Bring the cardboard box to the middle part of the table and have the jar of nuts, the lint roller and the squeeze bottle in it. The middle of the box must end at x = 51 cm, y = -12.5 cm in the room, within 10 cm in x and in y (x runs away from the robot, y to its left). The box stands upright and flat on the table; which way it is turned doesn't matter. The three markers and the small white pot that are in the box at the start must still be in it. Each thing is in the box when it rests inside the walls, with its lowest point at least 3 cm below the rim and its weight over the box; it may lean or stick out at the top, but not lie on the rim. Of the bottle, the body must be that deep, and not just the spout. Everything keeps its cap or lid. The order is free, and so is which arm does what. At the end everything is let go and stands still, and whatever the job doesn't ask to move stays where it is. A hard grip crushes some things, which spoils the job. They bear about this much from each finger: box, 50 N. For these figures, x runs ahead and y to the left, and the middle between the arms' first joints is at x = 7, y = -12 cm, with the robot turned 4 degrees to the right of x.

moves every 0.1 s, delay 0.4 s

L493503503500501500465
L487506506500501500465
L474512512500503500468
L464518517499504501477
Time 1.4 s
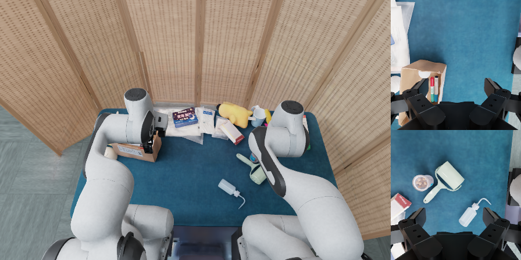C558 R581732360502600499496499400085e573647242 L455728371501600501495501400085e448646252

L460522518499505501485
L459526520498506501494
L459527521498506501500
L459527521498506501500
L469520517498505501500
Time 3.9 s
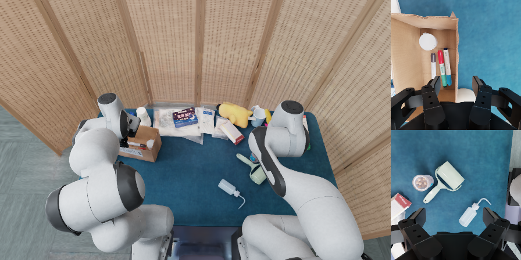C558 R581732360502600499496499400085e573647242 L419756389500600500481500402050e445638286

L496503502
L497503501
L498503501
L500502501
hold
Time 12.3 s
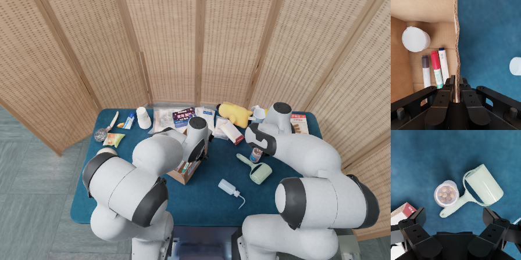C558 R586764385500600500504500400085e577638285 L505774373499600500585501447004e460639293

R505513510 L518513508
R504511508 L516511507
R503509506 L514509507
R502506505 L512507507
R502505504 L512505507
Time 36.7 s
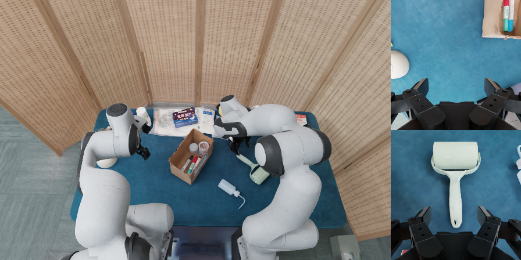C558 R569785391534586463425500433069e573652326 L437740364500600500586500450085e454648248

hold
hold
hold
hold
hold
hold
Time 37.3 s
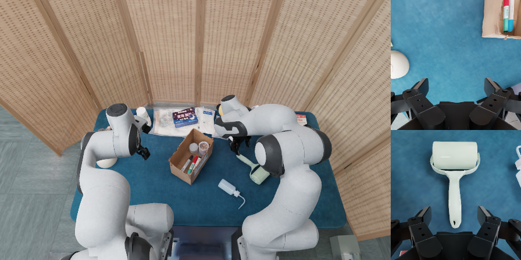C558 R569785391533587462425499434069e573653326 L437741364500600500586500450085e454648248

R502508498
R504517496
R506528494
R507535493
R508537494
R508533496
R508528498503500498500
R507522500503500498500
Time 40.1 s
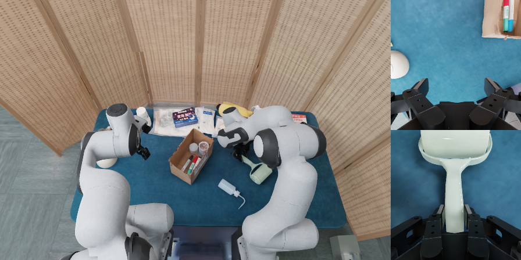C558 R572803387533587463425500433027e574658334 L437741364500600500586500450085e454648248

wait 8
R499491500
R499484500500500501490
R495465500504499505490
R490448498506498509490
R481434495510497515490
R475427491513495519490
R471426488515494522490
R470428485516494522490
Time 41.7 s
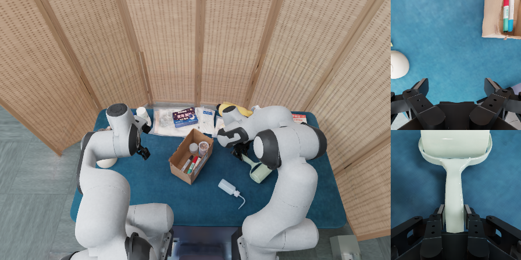C558 R571798388532588466425501434027e574655328 L437741364500600500586500450085e454648248

R468433484516494521490
R466436485517494521490
R464439486517493521490
R462441487517493520490
R459443487518493520490
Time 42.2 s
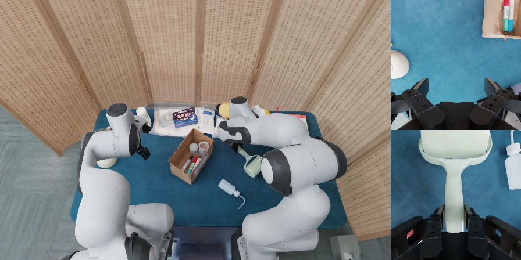C558 R558773389509598484428495431027e572643304 L437741364500600500586500450085e454648248

R456445488518493520490
R455447488518493520490
R455448489518493521490
R453451490518494521490
R451453490518494521490
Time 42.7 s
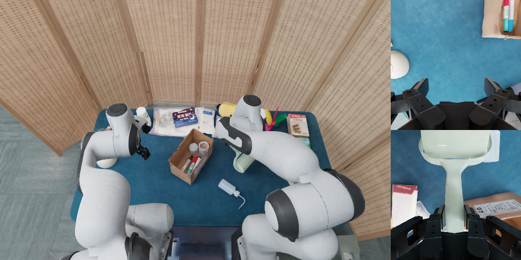C558 R541751388483598506433493426027e570638279 L437741364500600500586500450085e454648248

R448457490518494520490
R445460490518494520490
R448469491517494518490
R451477492515494517490
R458484494514495514490
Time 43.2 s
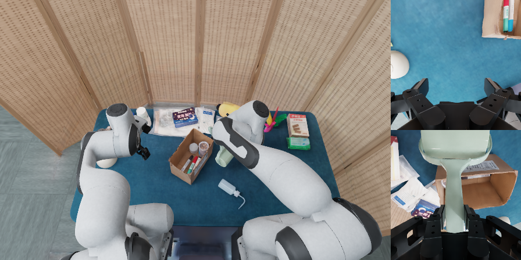C558 R519730386455585527440493420027e575640263 L437741364500600500586500450085e454648248

R463492496512496512490
R468497499510497510490
R472502501509497508490
R476504503508497506490
R479502506507497505490
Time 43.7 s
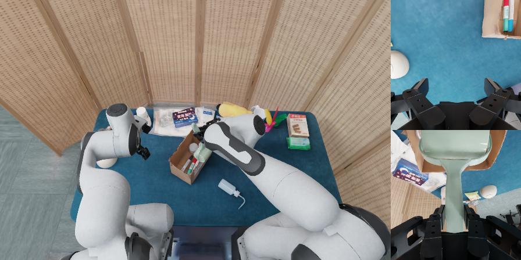C558 R502722383438569538444496417027e580640260 L437741364500600500586500450085e454648248

R482499508506498503490
R484498509505498503490
R485499509505499503490
R485500508505499503490
R486501508505499502490
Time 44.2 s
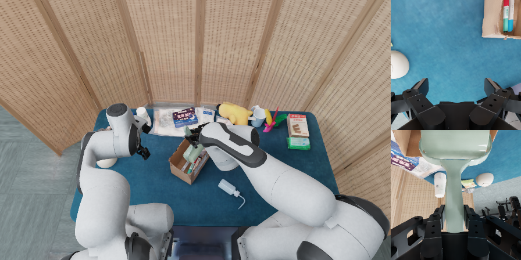C558 R494723380432560541447497415027e581640264 L437741364500600500586500450085e454648248

R485501508505498502490
R488499508504499501490
R490498508503499501490
R492497507503499500490
R493497507503499500490
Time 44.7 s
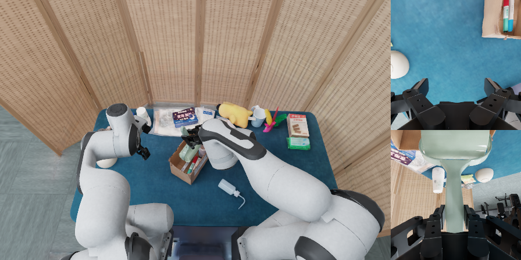C558 R491724381429556542447498415027e580639267 L437741364500600500586500450085e454648248

R493497506503499500490
R493497506
R494498505
R495499504
R497500502
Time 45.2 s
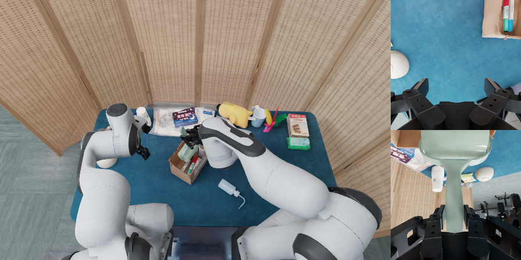C558 R490724381428555543448498415027e579639269 L437741364500600500586500450085e454648248

hold
hold
hold
hold
hold
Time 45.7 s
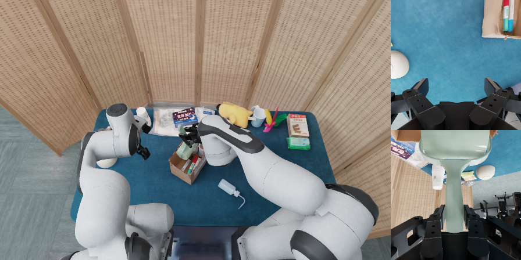C558 R489723383428555543448500414027e578639270 L437741364500600500586500450085e454648248

R502499500
R502499500
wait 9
R500501498
R500501498
R500501498
R500508498
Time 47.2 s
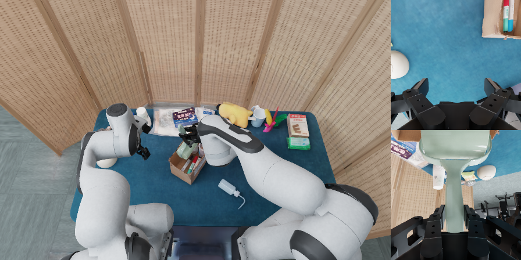C558 R489723383429555544448500415027e578639270 L437741364500600500586500450085e454648248

R500515498
R499529498
R497541500
R496538502
R492542504
R489544505
R488536505
R486539507
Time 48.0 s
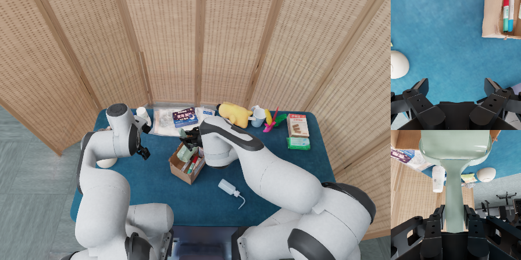C558 R489731381429555544447500415027e576638272 L437741364500600500586500450085e454648248

R484540508
R485535509
R486535509
R488532510
R489528509
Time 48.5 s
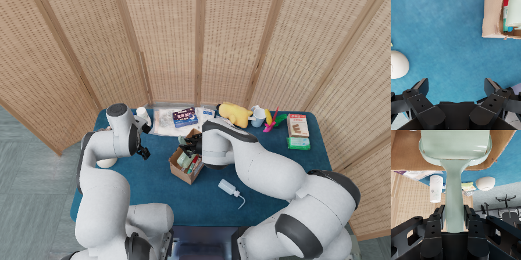C558 R488744380429555544447499415027e570638280 L437741364500600500586500450085e454648248

R490525509
R491521508
R492516508
R492514508
R493513507
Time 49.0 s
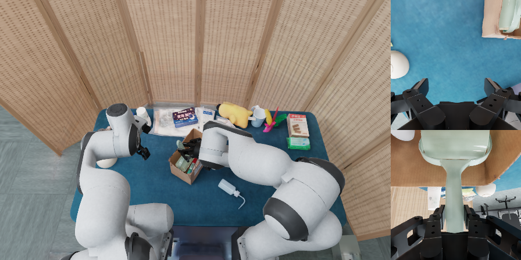C558 R485755380429555543448499415027e566639288 L437741364500600500586500450085e454648248

R493514507
R493515507
R493514507
R493511507
R494508507
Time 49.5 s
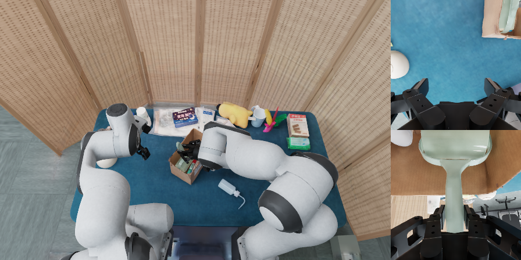C558 R485759380429555543448499415027e564640292 L437741364500600500586500450085e454648248

R494506507
R494505507
R495505506
R497505504
R498503502
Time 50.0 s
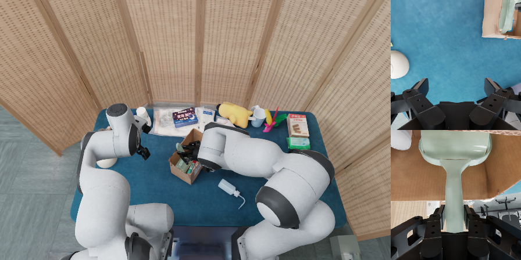C558 R484761380429555543448499415027e563640295 L437741364500600500586500450085e454648248

hold
hold
R500498499
R500498499
R500498499
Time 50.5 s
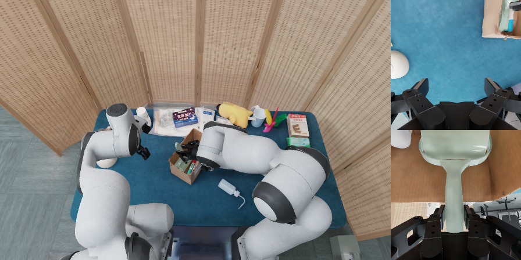C558 R483763382428555543448500414027e562641297 L437741364500600500586500450085e454648248

R501498499
R500498499
R501498499
R500498499
R500498499
R500498499
R501498499
R501498499
R501498499
R501498499
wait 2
R501501498
R501501498
R501502498
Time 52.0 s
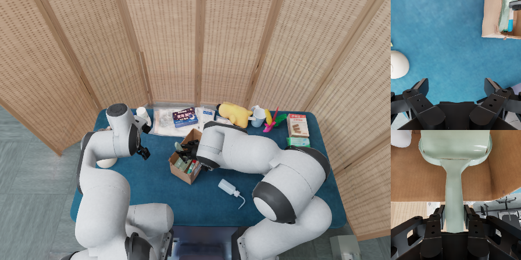C558 R483762382428555544448500414027e562641297 L437741364500600500586500450085e454648248

R501502498
R501502499
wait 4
R500500501500500500525
R499499501500500500525
R499499502500500500525
R499500501500500500517
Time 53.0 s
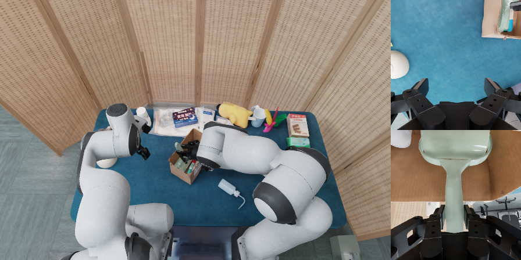C558 R483762382428555543448500414027e562641297 L437741364500600500586500450085e454648248

R504494499499500500509
R508489496
R518476490498500499500
R528465485498500497500
R535465481495501492500
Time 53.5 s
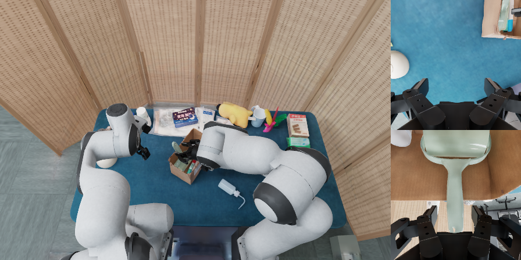C558 R483762382428554544448500414052e563641295 L437741364500600500586500450085e454648248

R539468479492502488500
R538483477489502483500
R536496476487503481500
R534508477486503480500
R535516478486504479500
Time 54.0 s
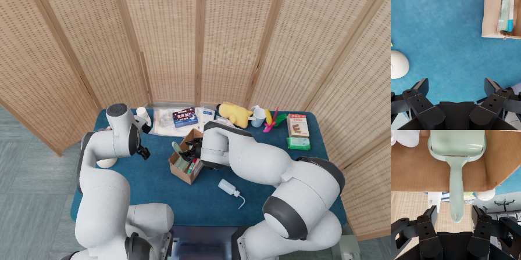C558 R492752378433562540449500414052e568639284 L437741364500600500586500450085e454648248

R536521480486504478500
R537522481486504477500
R537523482485504477500
R537523482485505477500
R536522484485505478528
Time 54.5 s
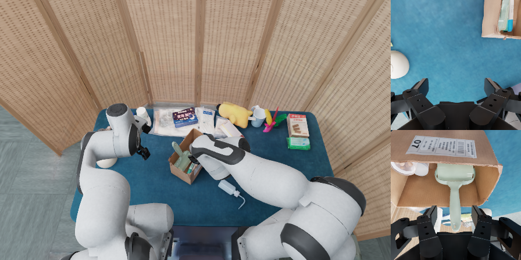C558 R503754370452583528448499414052e573638272 L437741364500600500586500450085e454648248

R534522484486504478528
R532522485486504478525
R529521487486503478516
R526521489486503478507
R524521491486503478500
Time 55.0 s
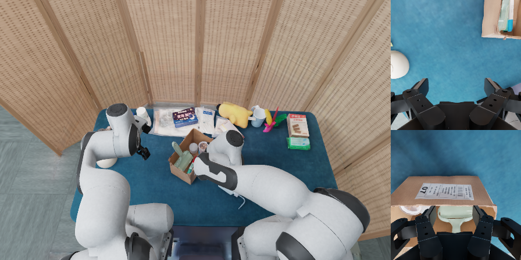C558 R515762364476596513446498416064e570639268 L437741364500600500586500450085e454648248

R521524492485503478500
R520526492484503478500
R517527494484503479500
R514526496485503482500
R508522498488503486500
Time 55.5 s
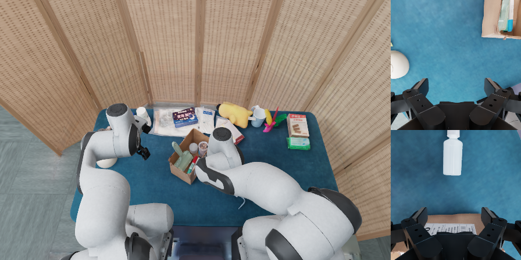C558 R528770356505600497443500418080e566639271 L437741364500600500586500450085e454648248

R505519500490503488500
R503516501491502490500
R502514501492502491500
R501513502493502492500
R501512503494502493500
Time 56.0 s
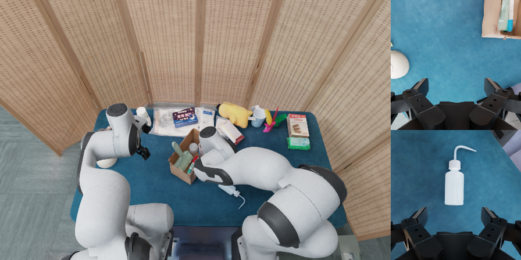C558 R536777352527594481441500419080e564639285 L437741364500600500586500450085e454648248

R499509504496502494500
R499509504496501495500
R500509504496501494500
R500509503496501494500
R498508504497501496500
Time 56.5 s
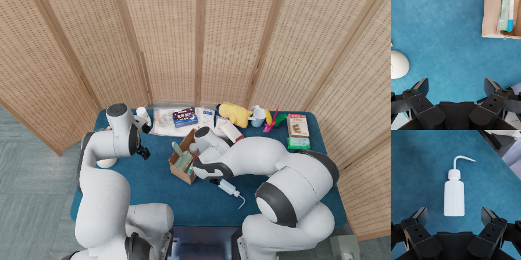C558 R538781350535590474441500420080e564640296 L437741364500600500586500450085e454648248

R497507505498501497500
R496505505
R497503505
R497503505
R497503505
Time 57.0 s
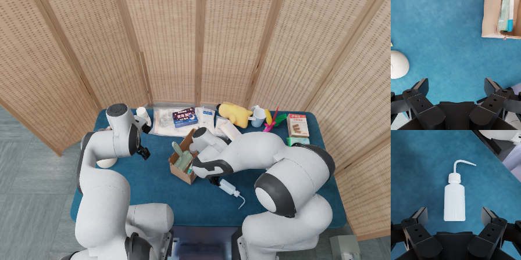C558 R539783350539587471440500420080e565642301 L437741364500600500586500450085e454648248

R496503505
R497503503
R498502501
hold
hold
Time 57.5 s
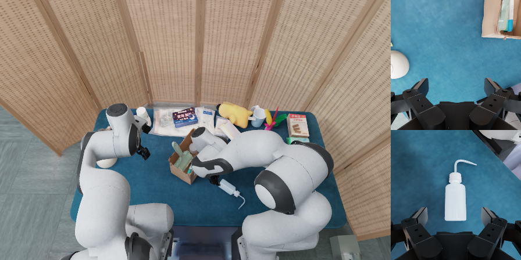C558 R539783351540587471440501420080e565642303 L437741364500600500586500450085e454648248

hold
R501498500
R501498500
R501498500
R501498500
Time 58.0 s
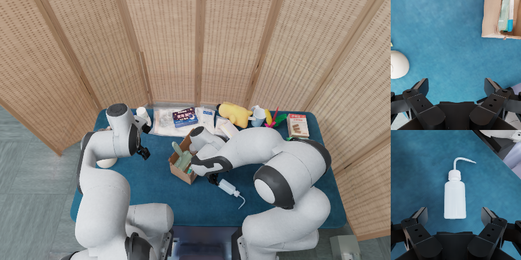C558 R538784351540586470440500420080e565643305 L437741364500600500586500450085e454648248

R501498500
R501498500
R501498500
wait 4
R501501499
R501501499
R503510497
R504519495
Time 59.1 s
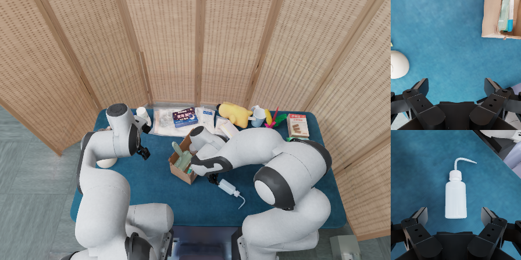C558 R538783351540586470440501420080e565643305 L437741364500600500586500450085e454648248

R505529494
R504536495
R503539496
R502537498
R501532499
R499527500
R498523501
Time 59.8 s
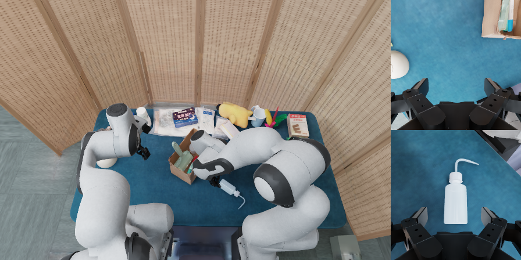C558 R541790349542586471441502419080e565644309 L437741364500600500586500450085e454648248

R498520501
R498519501
R498519501
R498520500
R498517500
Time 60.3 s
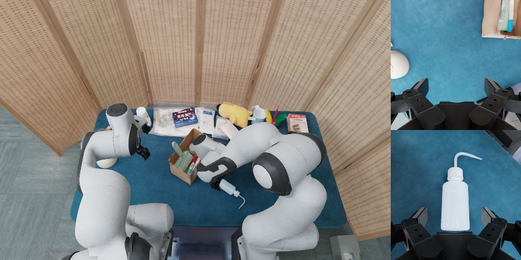C558 R542796348542586470441501420080e566647315 L437741364500600500586500450085e454648248

R497515500
R497512501
R496510501
R496509502
R496509502501500502460
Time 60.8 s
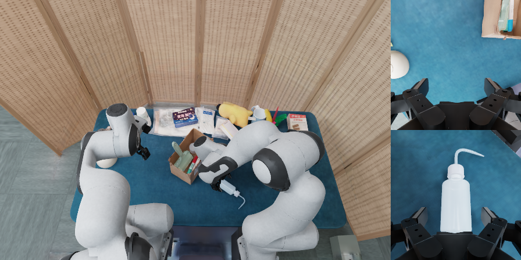C558 R543799347542586469440500420080e567648318 L437741364500600500586500450085e454648248

R497508501500500501460
R498506500500500501460
R498503500500500500460
R498501501500500500460
R499499502500500500460
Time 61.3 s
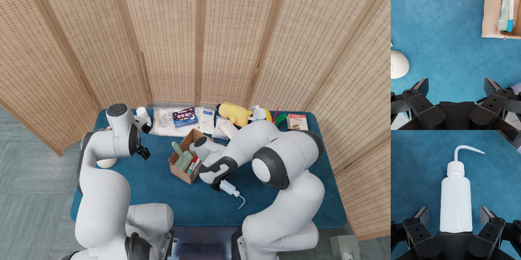C558 R543801348540586470440500420063e567649319 L437741364500600500586500450085e454648248

R499499502500500500460
R499499502500500500460
R499499502500500500460
R499499502
R499499502
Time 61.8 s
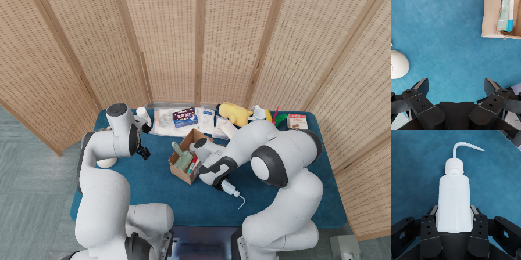C558 R542802347540586470440500420043e566649320 L437741364500600500586500450085e454648248

R499499502
R499499502
R499499502
R499499502
R499499502
R499499502
R499499502
R499499502
R499499502
R499499502
R499491502
R499482502501500501490
R497462504504501504490
R494442506507503507490
R491424510512503511490
R493414513516503513490
R493413517519503514490
R492416519521503514490
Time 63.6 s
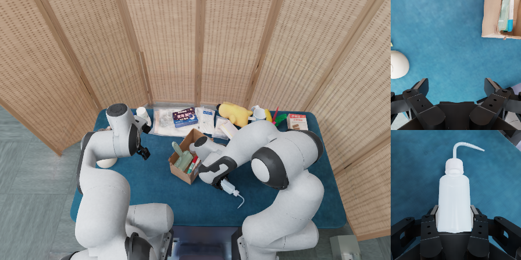C558 R540798349536588470437499422043e566647312 L437741364500600500586500450085e454648248

R486423521520503514490
R481429523519504515490
R475436526518504516490
R470440530518504516490
R464445535517504517490
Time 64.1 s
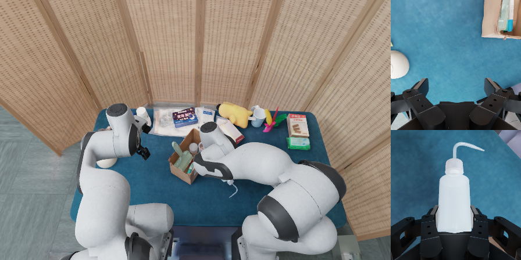C558 R531769359518598488431504428043e564639282 L437741364500600500586500450085e454648248

R460448538517504517490
R461459537514504516490
R464468534512504514490
R466475531510504512490
R473485521507503509490
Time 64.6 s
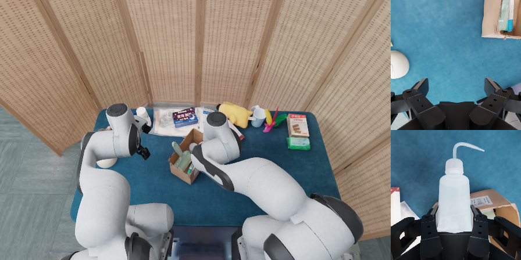C558 R520747373499599513425508435043e565640265 L437741364500600500586500450085e454648248

R473491520506503509490
R473496519505503508490
R473497518505502508490
R475498516504502507490
R479498514504502506490
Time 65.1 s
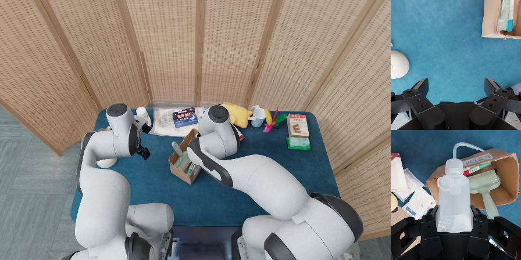C558 R510737385487595529421507439043e565640267 L437741364500600500586500450085e454648248

R483498512503501505490
R486498510502501504490
R489499509502501503490
R490499509502501503490
R490500509502501502490
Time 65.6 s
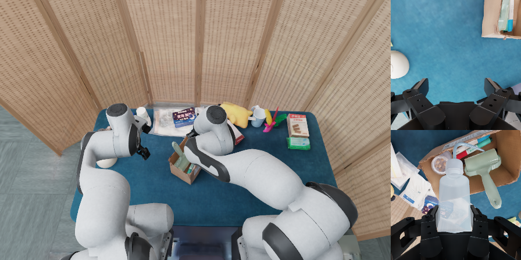C558 R502736391480591536419505442043e565639272 L437741364500600500586500450085e454648248

R491500509502501502490
R492500508
R495500506
R497499504
R499499503
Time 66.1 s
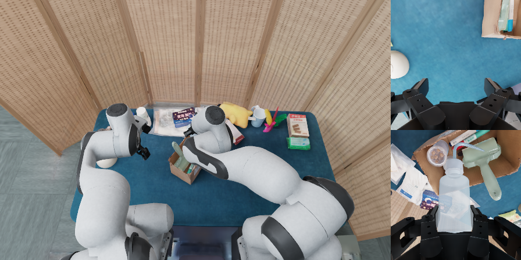C558 R499736394477590538418503443043e564639275 L437741364500600500586500450085e454648248

R499498503
R499498503
R500498502
hold
hold
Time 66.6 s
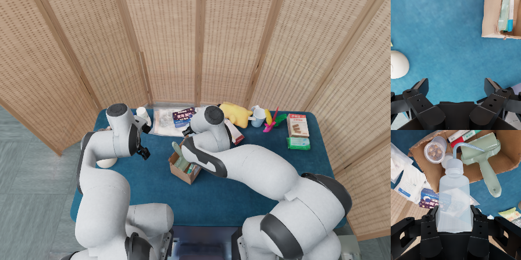C558 R498736395477589538418503444043e564639277 L437741363500600500586500450085e454648248

hold
hold
hold
R500506499
R500512499
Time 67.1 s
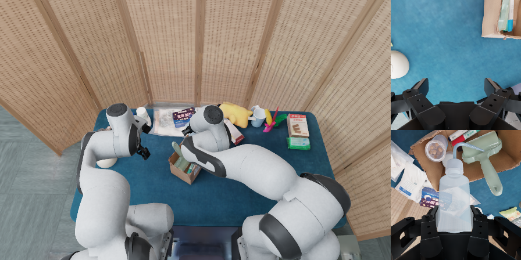C558 R498736395477589539418503444043e563639278 L437741363500600500586500450085e454648248

R501525499
R501538500
R503548499
R503553498
R504554498
R504553498
R503552498
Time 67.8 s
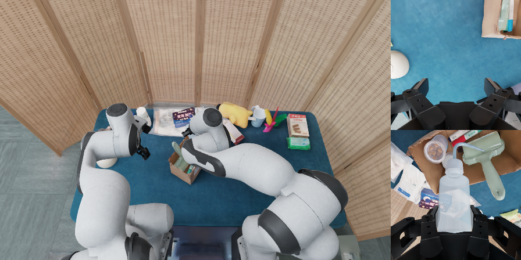C558 R498743396478589539418505443043e563639282 L437741363500600500586500450085e454648248

R502548497
R501539497499501503490
R501534498498501503490
R500529500
R497523501
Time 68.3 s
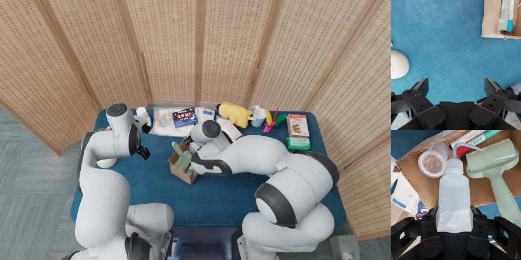C558 R499760395479589540418506443043e564641296 L437741363500600500586500450085e454648248

R494519500
R494516500
R497513500
R499512501
R500511503
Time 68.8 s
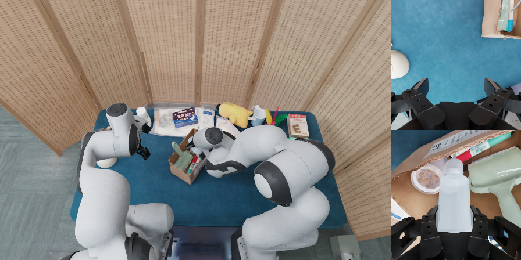C558 R500771395477589539418504443043e565643307 L437741363500600500586500450085e454648248

R500511503
R499511502
R498508502
R498505502
R498503503
